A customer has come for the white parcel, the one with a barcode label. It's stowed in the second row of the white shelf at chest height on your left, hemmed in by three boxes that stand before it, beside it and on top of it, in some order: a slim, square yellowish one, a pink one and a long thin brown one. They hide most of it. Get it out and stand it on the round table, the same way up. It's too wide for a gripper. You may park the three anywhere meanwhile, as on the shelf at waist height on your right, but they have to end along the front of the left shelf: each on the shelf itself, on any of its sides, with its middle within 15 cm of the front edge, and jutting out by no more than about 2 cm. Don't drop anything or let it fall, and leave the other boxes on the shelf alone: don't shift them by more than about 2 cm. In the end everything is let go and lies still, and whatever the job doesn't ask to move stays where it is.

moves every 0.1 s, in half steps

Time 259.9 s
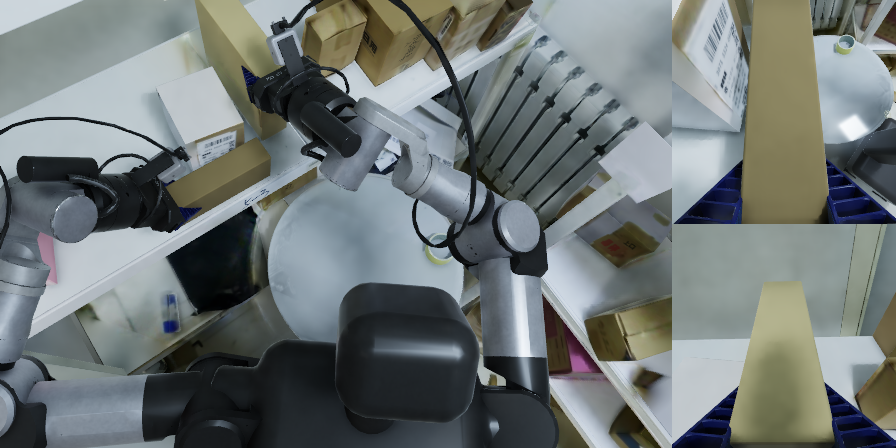C570 R468668390440526576579507560059e564672310 L437705340548577541557509418051e391667252

R500494498
R498494498
R498494498
R498494500
R498494500
R500496500
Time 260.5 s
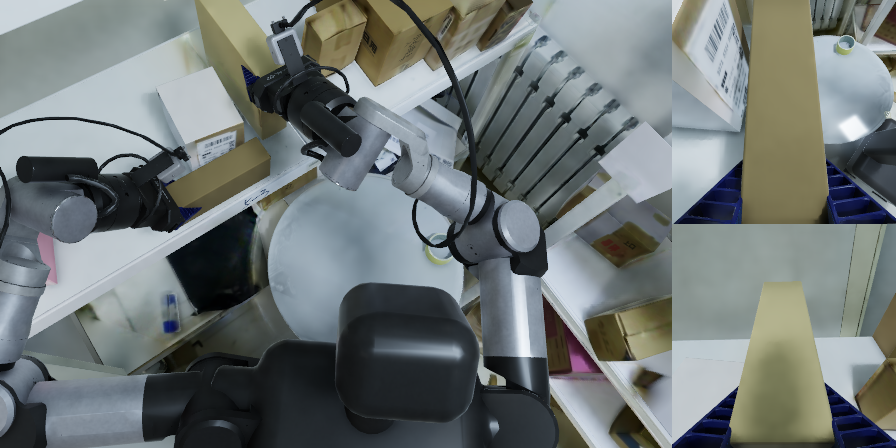C570 R468667390440525576579507560059e564672310 L437705340548577542557509418051e391668251

hold
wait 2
R518500503502494500490 L489496479504498496490
R536504506502488500490 L475494460507494491490
R553508513500488498490 L469494450507492491490
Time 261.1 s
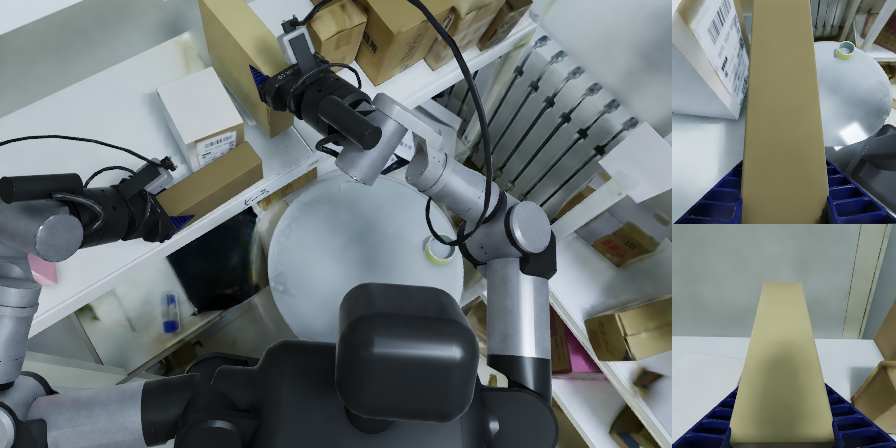C570 R473667391436525572576506565058e569673310 L434704335550574546560508421051e390673244

R553510511498484498490 L464492446508492493490
R553508513498482498490 L461492448506492496490
R553512519498482498490 L459494451504490498490
R551508519500484500490 L453498453498486504490
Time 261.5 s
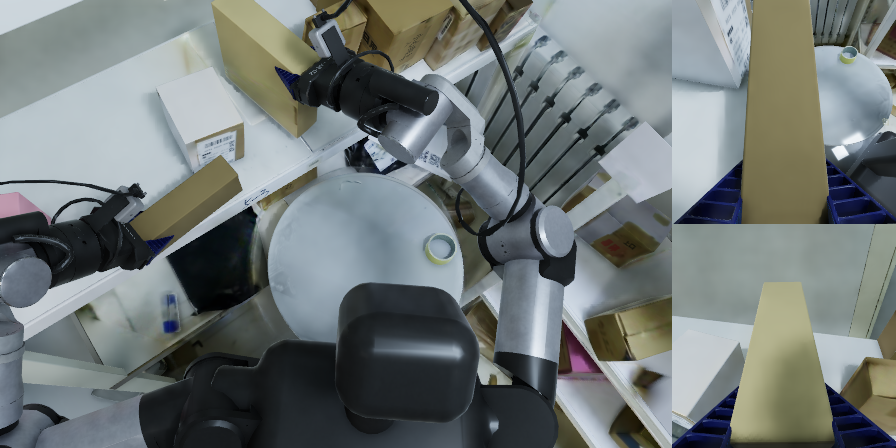C570 R482669392426527562565504576058e578675310 L425703324548571551566509426051e392682233

R551504519500488502490 L447500453495486508490
R547500515500490504490 L451498457495486508490
R543502513500490502490 L448496471496478506490
R539504511500492502490 L447496481496472506490
